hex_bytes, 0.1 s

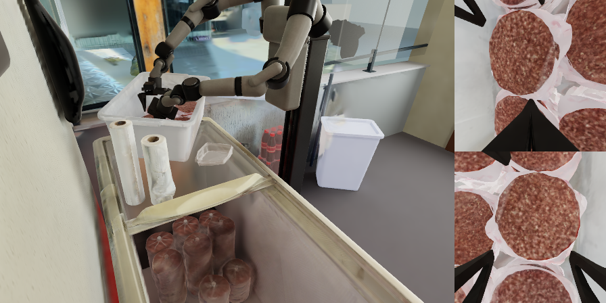R -317 425 1090, -1 92 -40, -100 -2 -2, 89. L -281 433 972, -46 80 39, 87 49 3, 0. Base. Camera 538, 0 51 86, 100 0 0

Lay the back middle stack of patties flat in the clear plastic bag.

80683181F7E38127EF0248007ED82781580581AFFF800800800
